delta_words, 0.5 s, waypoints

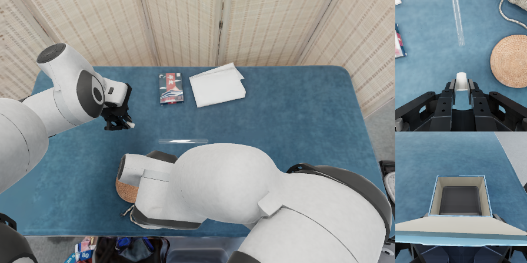R 48 807 144, 77 64 -3, -3 -1 -100, 85. L -245 705 337, 21 98 -4, -15 0 -99, 18. Camera 858, -1 92 39, 100 1 0

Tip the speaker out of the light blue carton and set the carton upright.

R right 4 down 5 away 1 tipaway 0 close 44 L right 0 close 18
